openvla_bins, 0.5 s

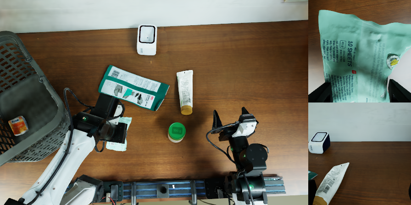R 260 34 754, -12 -88 45, 99 -12 4, 97. L -135 115 801, 15 24 96, 98 9 -18, 60. Camera 906, -2 -35 -94

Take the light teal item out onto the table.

128 128 128 128 128 128 255 135 147 179 124 129 130 54
